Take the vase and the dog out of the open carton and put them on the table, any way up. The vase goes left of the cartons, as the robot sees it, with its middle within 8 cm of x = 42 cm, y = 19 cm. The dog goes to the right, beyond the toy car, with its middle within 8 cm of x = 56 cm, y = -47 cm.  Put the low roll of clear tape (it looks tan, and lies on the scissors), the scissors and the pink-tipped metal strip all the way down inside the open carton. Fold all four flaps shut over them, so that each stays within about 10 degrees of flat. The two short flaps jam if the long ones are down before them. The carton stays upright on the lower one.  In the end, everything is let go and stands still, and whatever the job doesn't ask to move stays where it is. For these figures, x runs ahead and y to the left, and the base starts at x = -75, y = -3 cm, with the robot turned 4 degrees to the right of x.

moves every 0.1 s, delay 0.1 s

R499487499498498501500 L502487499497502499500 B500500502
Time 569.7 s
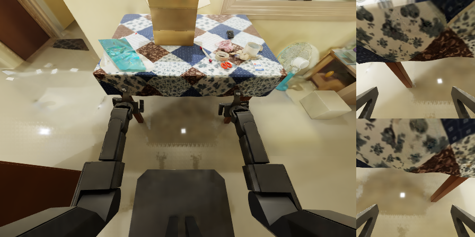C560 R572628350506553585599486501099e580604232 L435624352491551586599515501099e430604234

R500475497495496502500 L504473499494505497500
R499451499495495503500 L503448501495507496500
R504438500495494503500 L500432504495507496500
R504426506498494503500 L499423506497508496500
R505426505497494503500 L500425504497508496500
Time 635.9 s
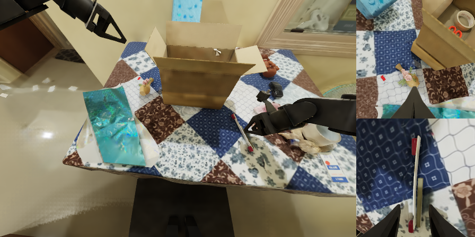C560 R565601295470595512593526525038e637515260 L453551353558579520552482416000e382512280

R498513501
R499511501e498509505
R499511501e498509505
R497509503
R497507506500500500500
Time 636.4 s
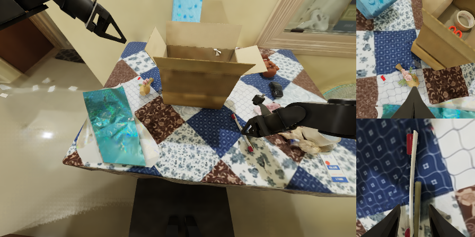C560 R565605294471595510593526525038e636518262 L453551353558579520552482416000e382512280

R497505504
R498503503
R498501502500499501494
R498501502500499501494
R499501502500500500488
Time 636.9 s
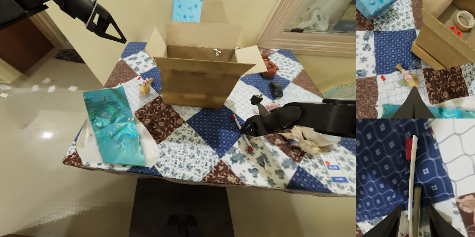C560 R564607295470595510593526525035e635519263 L453551353558579520552482416000e382512280

R499501501500500500488
R498500501500500500488
R498501500500500500488
R499500500500500500489
R500500500499500500491
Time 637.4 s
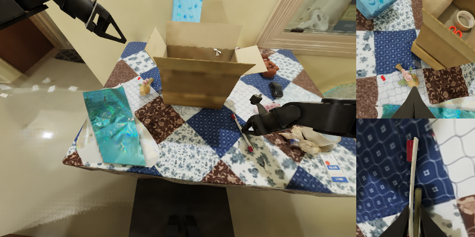C560 R564607296470595510593526525013e635519263 L453551353558579520552482416000e382512280

R500501499499500500493
R500501500500500500495
R500501500500500500495
hold
R501501500500500500504
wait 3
R502485497
R504470494
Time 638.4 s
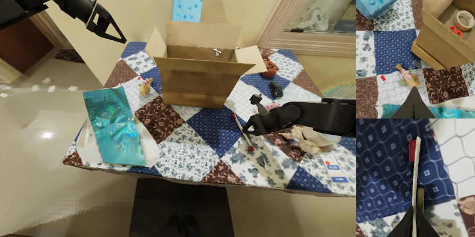C560 R564606295471595509593526525004e636517261 L453551353558579520552482416000e382512280

R502452493502499500500
R498442495504497501500
R495436497506494501500
R497435499507492499500
R498433501508492498500
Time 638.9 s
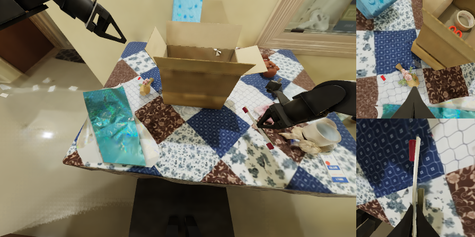C560 R567585293473596507593524528004e639510253 L453551353558579520552482416000e382512280

R498434501509492498500e506491475
R498435501509492498500e505493477
R499437501509492498500
R497437503509491498500
R496436506509491498500
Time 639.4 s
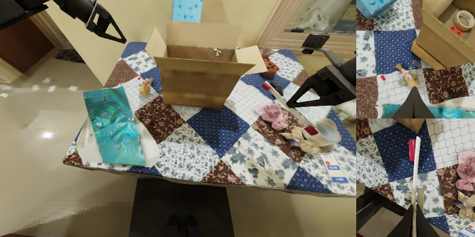C560 R567552293477597511589516543004e640503245 L453551353558579520552482416000e382512280

R489443516509490496500
R482449527509489495500
R476466529507487495500
R476478530507488495500
R480487525505490495500e481472525
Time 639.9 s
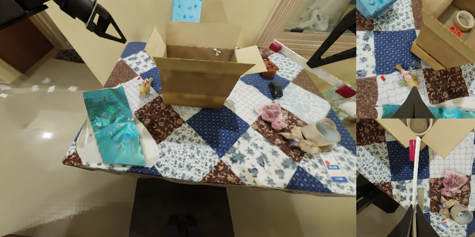C560 R560534301482597516580505560004e636495254 L453551353558579520552482416000e382512280

R479493524504490495500e479470524
R480498525503491494500
R477502528503491495500
R484503518501495497500
R485505518500495497500e480480515
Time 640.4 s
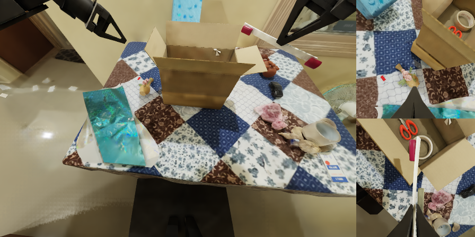C560 R548532315487597519568495573004e624484269 L453551353558579520552482416000e382512280

R481505523502492495500e474475518
R478501528503492493500
R484497520503494496500
R487501519502495497500
R483504523503493496500e473484515
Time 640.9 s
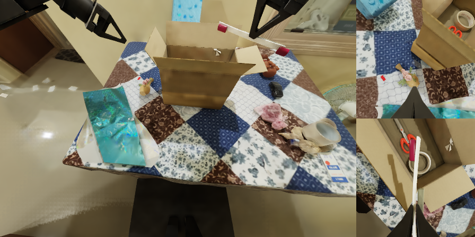C560 R539533324490597520558489581004e613478278 L453551353558579520552482416000e382512280

R475507528502491495500e463481521
R486502518501495495500
R486496521503496497500
R483499524503493496500
R475502530503491495500e462489518
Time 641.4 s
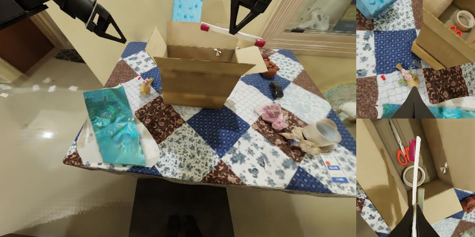C560 R530535334493597522546483587004e601473286 L453551353558579520552482416000e382512280

R484505519502494496500e471489511
R490509519503496496500
R486509521504491497500
R479515525504490496500
R483529517503491498500
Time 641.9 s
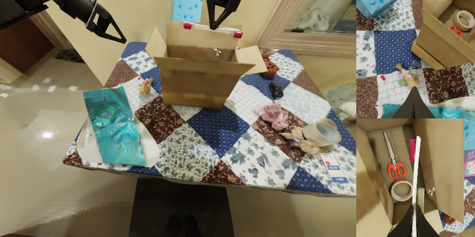C560 R520539345495596527530476592004e589472293 L453551353558579520552482416000e382512280

R491536511503492500500
R496539506503492501500
R498526502501495500500
R499526500500497499500
R495529502502496500500e500523511
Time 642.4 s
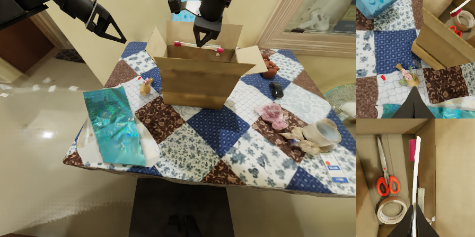C560 R514553351490594532518470594004e583481301 L453551353558579520552482416000e382512280

R494540501500496500500e498531514
R494531497498497501500
R495522502
R494519506
R495527503
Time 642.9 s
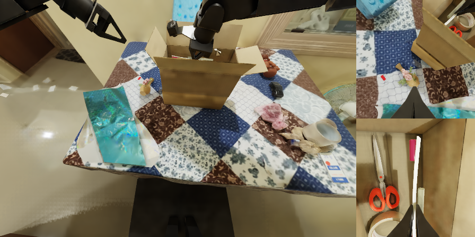C560 R512567353488594533515469594004e582491305 L453551353558579520552482416000e382512280

R498529499e497523508
R499518500e500517505
R497512501
R497506503
R497506503
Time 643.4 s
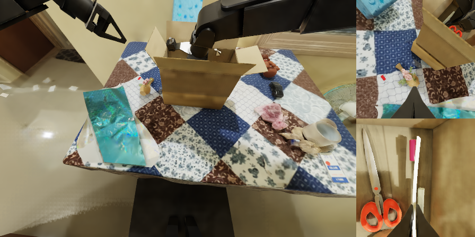C560 R511577353489594532515470594004e580497308 L453551353558579520552482416000e382512280

R497509500
R498509500
R498507500
R498508500
R499508500e501509502
